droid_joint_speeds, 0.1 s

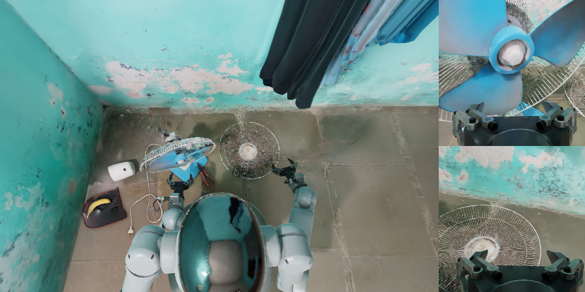R joints -85 78 55 107 -4 -27 -39, 415 -356 233, 78 17 -60, 25 -97 4, 97. L joints 105 -71 -20 -124 -16 15 -21, 342 208 268, 85 1 -52, 1 -100 -1, 97. Camera 69 3 1450, 34 0 -94, -1 -100 0

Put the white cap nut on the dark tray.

[0.00, 0.00, 0.00, 0.00, 0.00, 0.00, 0.00, 0.00, -0.42, 0.15, 0.53, -0.06, -0.29, -0.03, -0.95, 0.00]
